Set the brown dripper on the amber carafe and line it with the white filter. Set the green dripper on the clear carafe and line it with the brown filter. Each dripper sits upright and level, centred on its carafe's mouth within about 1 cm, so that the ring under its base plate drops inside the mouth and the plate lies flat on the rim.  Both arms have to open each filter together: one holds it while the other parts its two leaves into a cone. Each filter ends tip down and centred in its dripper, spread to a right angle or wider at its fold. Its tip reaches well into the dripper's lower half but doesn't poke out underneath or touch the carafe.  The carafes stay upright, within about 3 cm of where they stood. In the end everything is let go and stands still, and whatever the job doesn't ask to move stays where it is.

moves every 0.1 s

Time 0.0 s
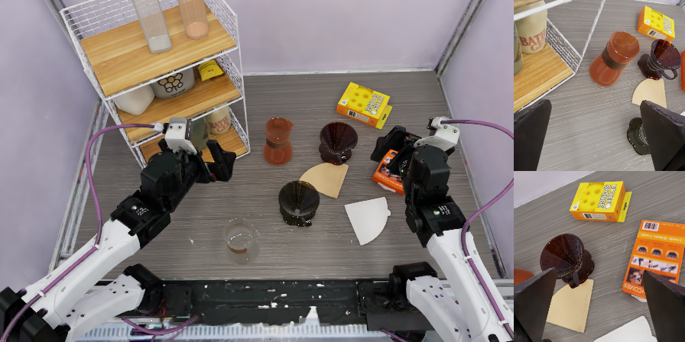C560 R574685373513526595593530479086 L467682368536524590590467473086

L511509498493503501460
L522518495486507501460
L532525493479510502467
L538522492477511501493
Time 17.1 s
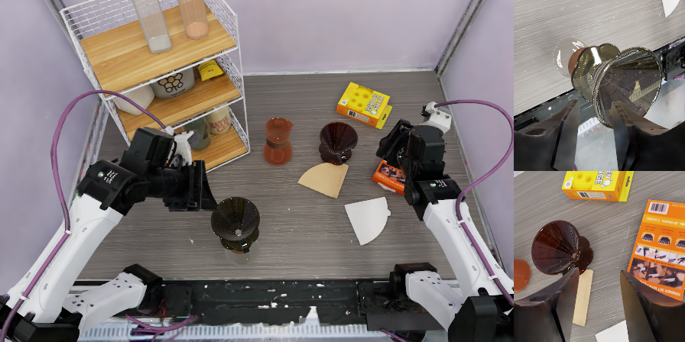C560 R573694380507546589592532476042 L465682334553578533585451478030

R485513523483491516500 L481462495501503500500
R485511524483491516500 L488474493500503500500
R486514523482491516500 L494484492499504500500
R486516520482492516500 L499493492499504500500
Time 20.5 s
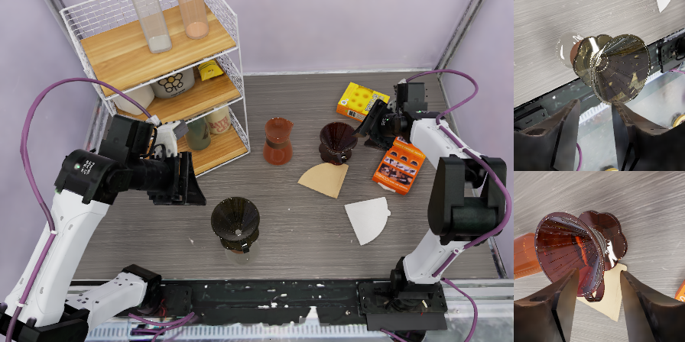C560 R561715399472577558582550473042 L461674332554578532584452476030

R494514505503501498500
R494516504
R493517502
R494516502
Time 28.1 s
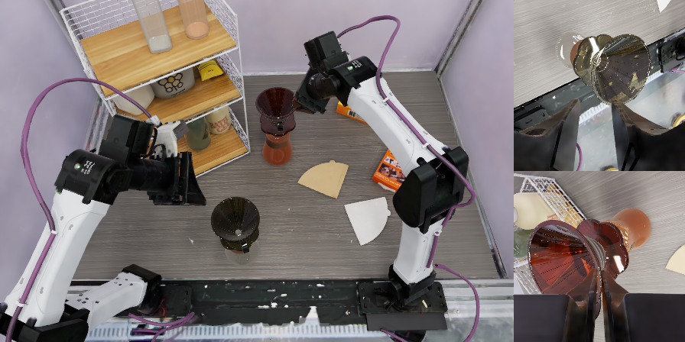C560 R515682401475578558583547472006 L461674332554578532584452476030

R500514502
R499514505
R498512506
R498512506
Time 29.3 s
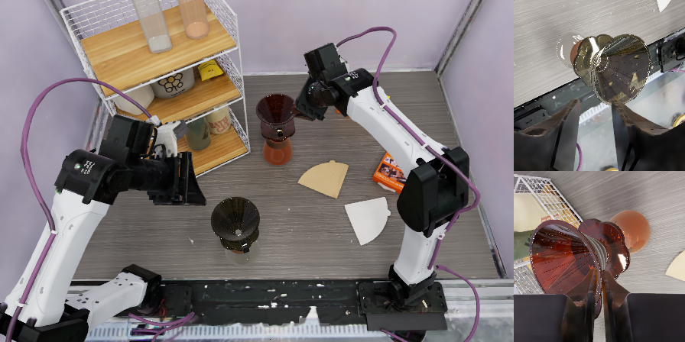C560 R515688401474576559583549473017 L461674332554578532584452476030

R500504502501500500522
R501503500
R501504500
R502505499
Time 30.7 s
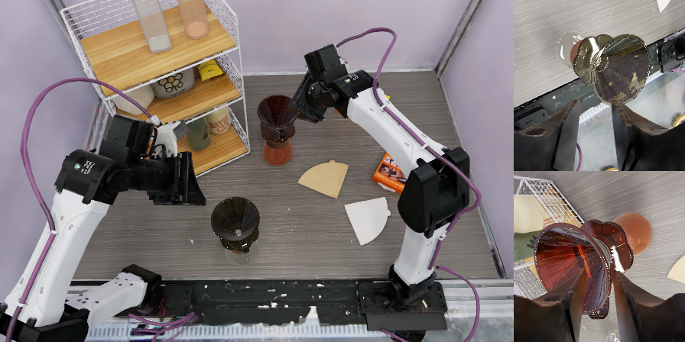C560 R515688402474576560583550473029 L461674332554578532584452476030

R501502499
hold
hold
hold
R507488496
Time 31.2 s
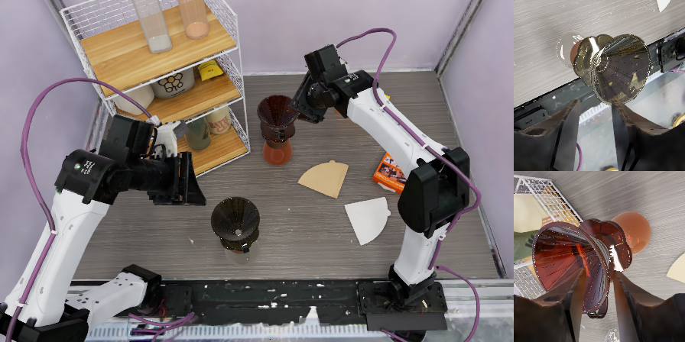C560 R515688401474576559583549473029 L461674332554578532584452476030

R513475492
R519462489
R521447488
R525454482500500502540
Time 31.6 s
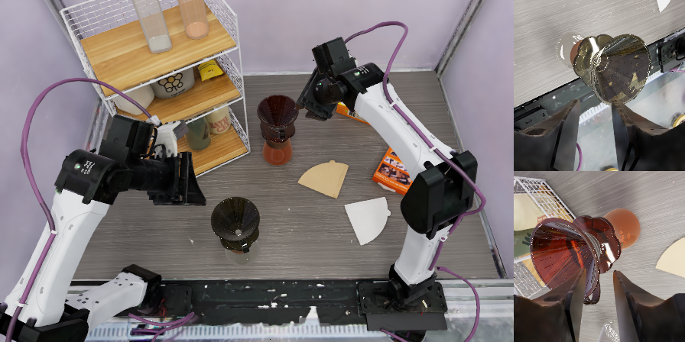C560 R520682399476578559583547471034 L461674332554578532584452476030

R528472474497499501540
R529499468492499499531
R528517467489499498505
R526529466487499497500
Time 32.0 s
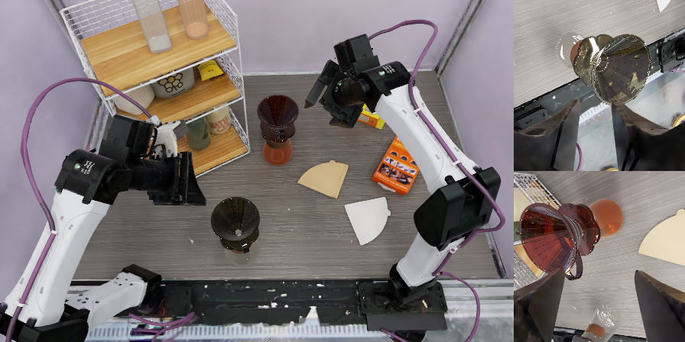C560 R530680391478581554584544468071 L461674332554578532584452476030

R517523476490499498500
R516520478491499499500
R517518478492500499500
R522523474491500499500
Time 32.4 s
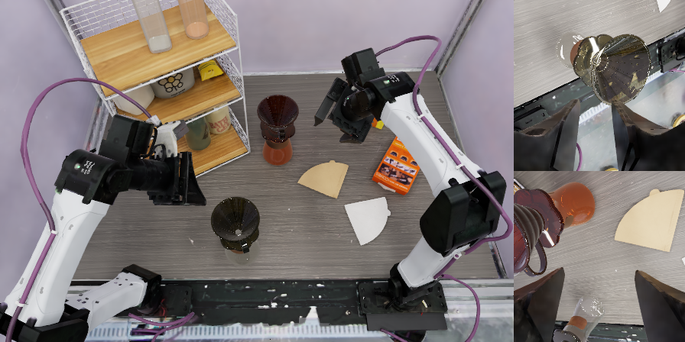C560 R536689385482587546585537463071 L461674332554578532584452476030

R517517479493500499500
R517517479493500500500
R517518479493499499500
R522525474490500499500
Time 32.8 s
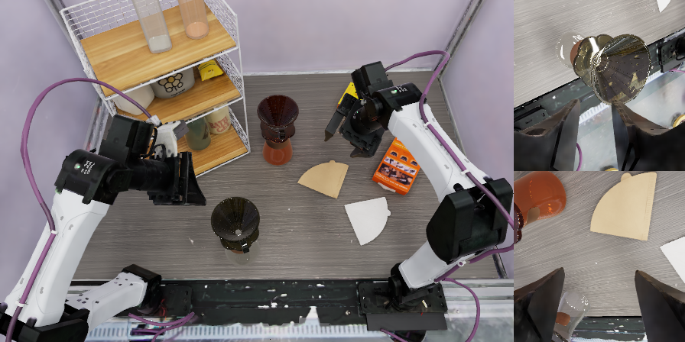C560 R543696378485591538586531459071 L461674332554578532584452476030

R517517481493500499500
R517518480492500499500
R517520478492499499500
R522526473490500499500
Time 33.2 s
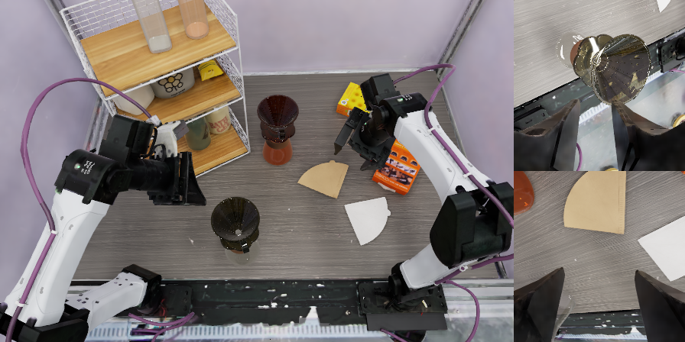C560 R550703372488595531586525456071 L461674332554578532584452476030

R517519478492500500500
R516518479493500500500
R517519479492499499500
R522525474490500498500
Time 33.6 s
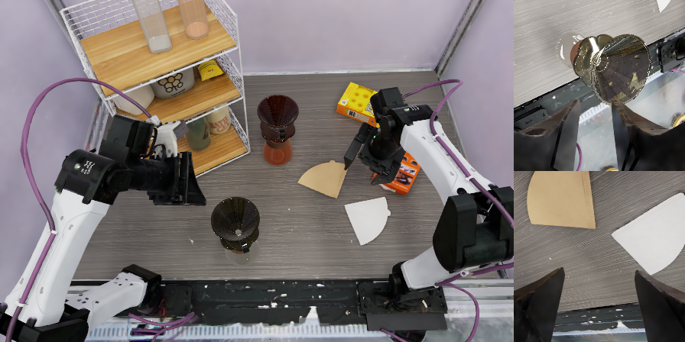C560 R555709366491597524586519453071 L461674332554578532584452476030

R516519481493500499500
R516520480492500499500
R517520479493500499500
R521524477492500499500
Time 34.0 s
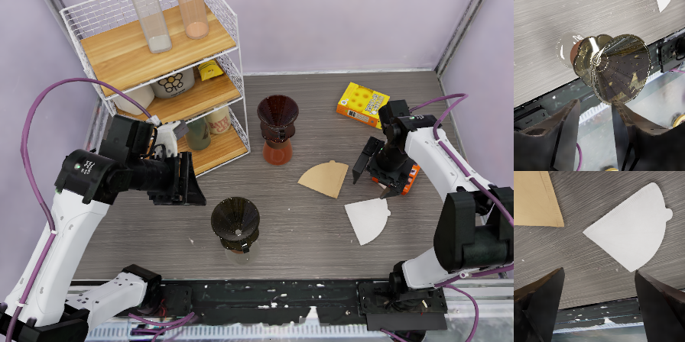C560 R562717358494599513586512450071 L461674332554578532584452476030

R517519481493500499500
R514516486495499499500
R511513490496499499500
R512514489495500499500
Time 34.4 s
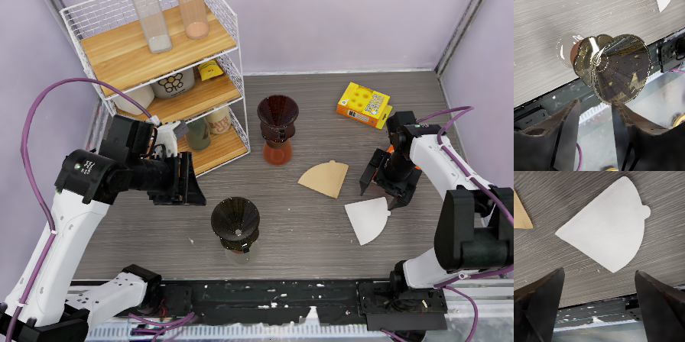C560 R567722354495600507586508450071 L461674332554578532584452476030

R512513489495500499500
R510512491496500499500
R508511492496500499500
R507510492496500499500
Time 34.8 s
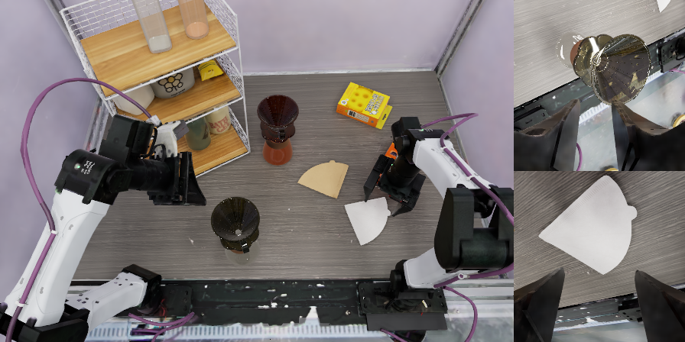C560 R570725351496600504586506450071 L461674332554578532584452476030

R507509493496500498500
R508510493496501498500
R508510492496501498500
R506509494496501499500
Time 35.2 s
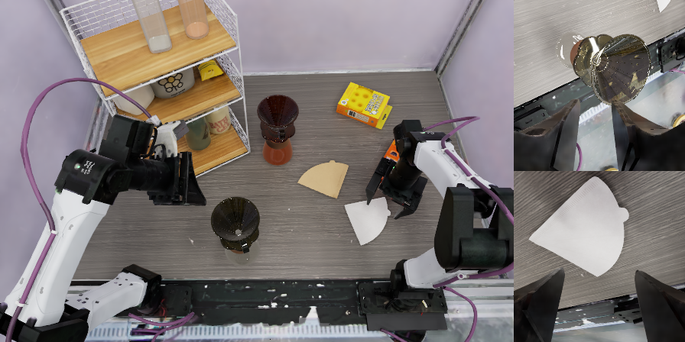C560 R571726350497600503586505449071 L461674332554578532584452476030

R504507495497501499500
R502505497
R502505497497500499500
R502504497497500499500
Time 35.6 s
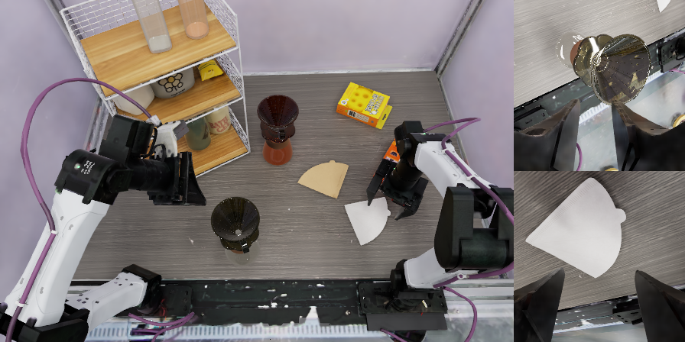C560 R572727349497600503586504449071 L461674332554578532584452476030

R502504497497501500500
R501503497
R501502498
R500501498
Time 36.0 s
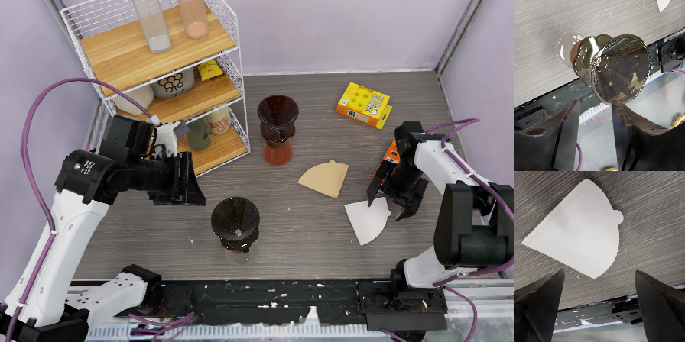C560 R572728349497600501586503449071 L461674332554578532584452476030

hold
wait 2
R499510497
R498518495
R498519495
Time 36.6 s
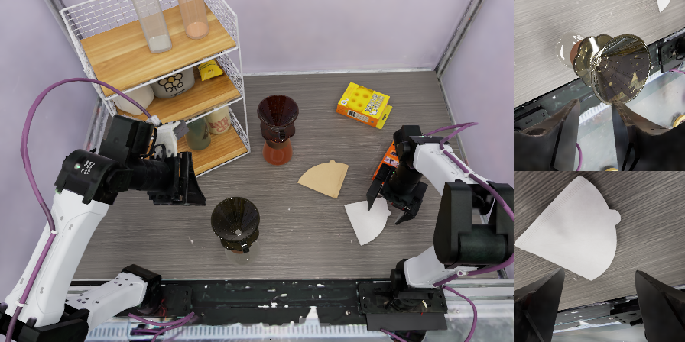C560 R572731347497600498586502449071 L461674332554578532584452476030

R498518500
R498515506503501500500
R498515507503501500500
R497513505
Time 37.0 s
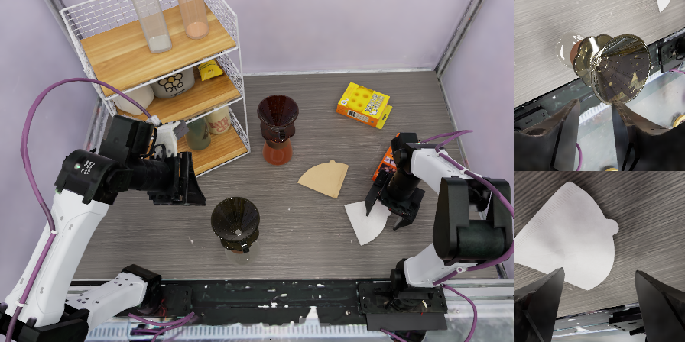C560 R572736346497600497586501449071 L461674332554578532584452476030

R498511505503501500500
R498510506503501500500
R498510506503501500500
R498510506
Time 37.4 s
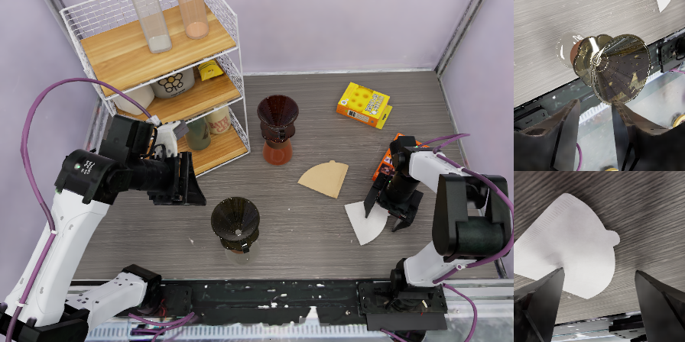C560 R572739346497600498586501449071 L461674332554578532584452476030

R498508506
R498504506
R498502506
R498502506
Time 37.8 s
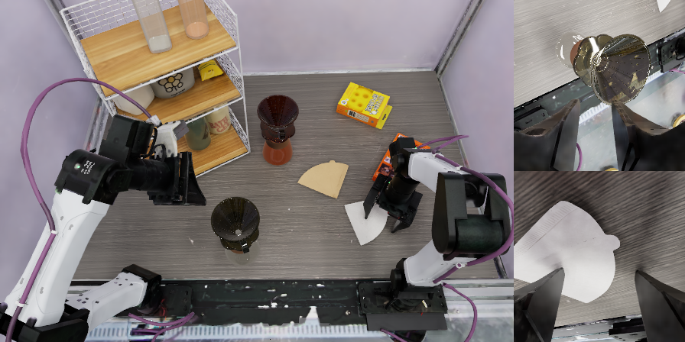C560 R572740346497600498586501449071 L461674332554578532584452476030

R498502506
R498502506
R498502505
R498502505
R499501504
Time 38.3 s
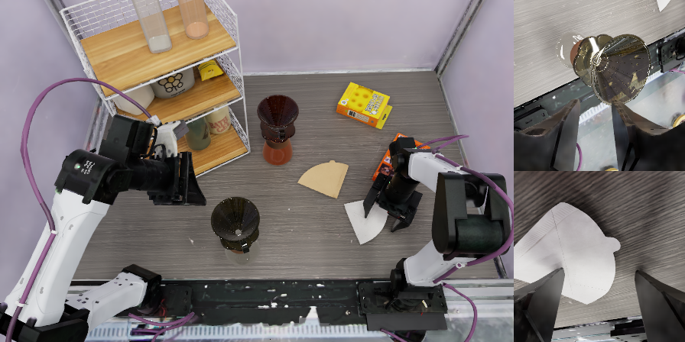C560 R572740346497600499585502448071 L461674332554578532584452476030

R499501503
R499501503
R499501503
R500500501500500500460
R500500499500500500460
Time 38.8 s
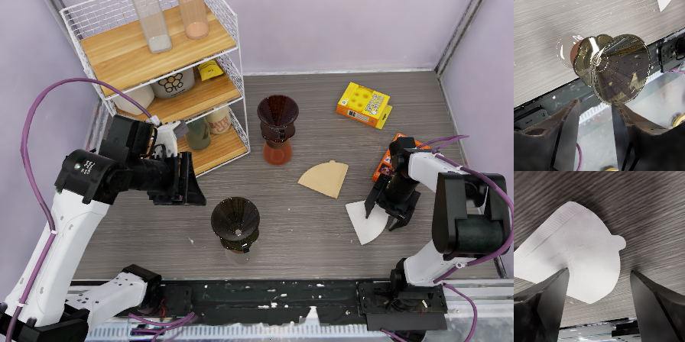C560 R572740347496600499585503448048 L461674332554578532584452476030

R501501498499499500460
R502501496499499499473
R502501495498499499478
R503501494498499498489
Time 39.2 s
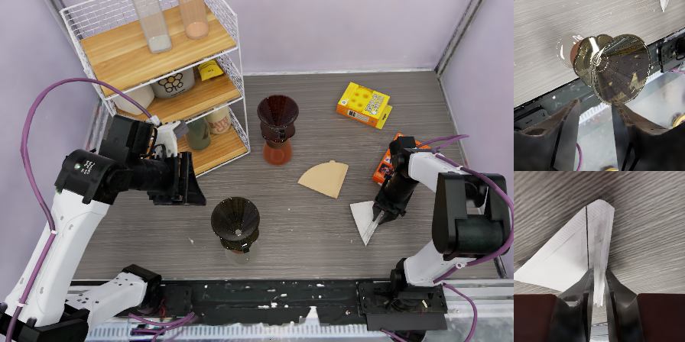C560 R571740348495600501585505447012 L461674332554578532584452476030

R504502494497499497500
R504502494497499497500
R504501494497498497500
R505501494497499497506
R500500500500500500500
hold
R500499500
R501498500
R501497500
R501496500
R500495499
R500494500
R500494499
R501494500
R501495499
R501494499
R500494500
R500495500
R500495500
R501495500
R501495499
R500480500
R500465499
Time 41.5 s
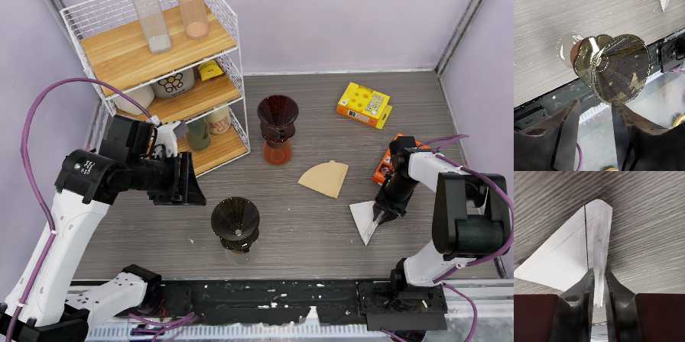C560 R571739348495600501585505447011 L461674332554578532584452476030

R500465499
R499457499501499500500
R498454495501498499500
R491456492504493498500 L506500503504507499510
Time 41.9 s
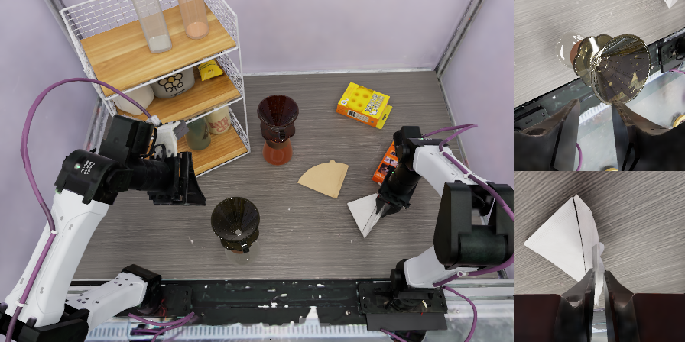C560 R571729349495600504585506448010 L461674332554578532584452476031

R485458492509489496500 L512501505507514498510
R479465489513485495500 L518501508511521498507
R477469490515484494500 L522503509513525498500
R479473490516484493500 L524502509515527497500
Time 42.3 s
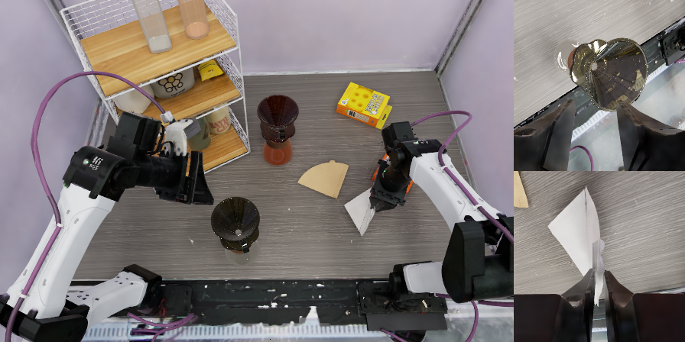C560 R563719349497598519592510463010 L465675334559575529579454459039

R480478489516484492500 L524501509516528496500
R481480490517485492500 L523500509516528496500
R481480493518485492500 L523500510516529496500
R481479496519485492500 L524501509516529496500
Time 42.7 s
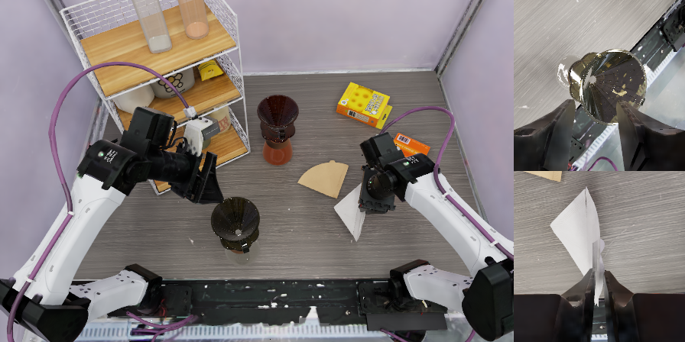C560 R556714345497595532598509480010 L470676337566571524567458439039

R481478499520486493500 L524500508516529496500
R482478500521486493500 L524499508517529495500
R482478501522486493500 L524498508517529495500
R482477502522486493500 L524497508517529494500
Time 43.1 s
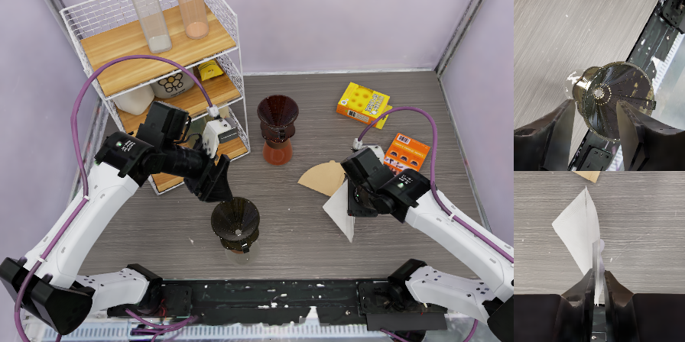C560 R547708343494586550600505504010 L477678340573567513546467418039

R482476502523487493500 L524495508518530494500
R482475503523487493500 L525492508518530494500
R482475504524487493500 L525489509519530493500
R482474505524487493500 L525488508519530492500
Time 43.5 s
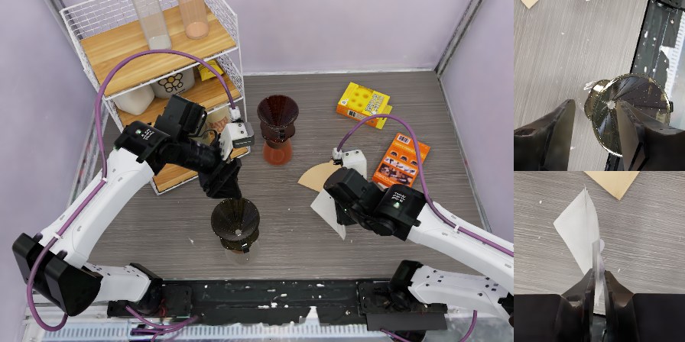C560 R539703341487576564598498522010 L483680343576565502522477405039

R482473505524487493500 L524490507518529492500
R482472505525486493500 L524491506518529493500
R481471505525486493500 L524491505517530493500
R481470505526485494500 L523491504516530494500
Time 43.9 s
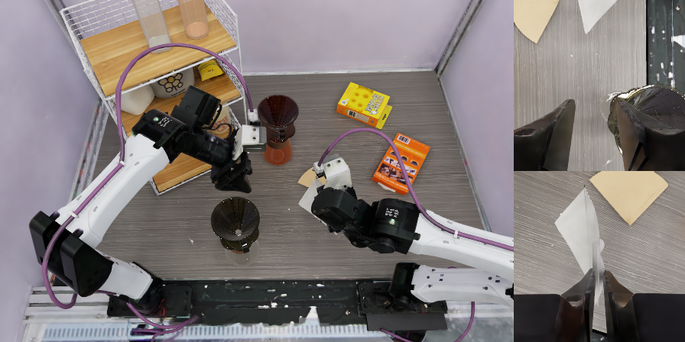C560 R531698340479563575592487537010 L489680347578563493497492400039

R480469505526485494500 L521493502515530494500
R480469505526485494500 L520494500514529495500
R479467504526485494500 L520495498513528495500
R486473505520490496500 L513494495508521496500
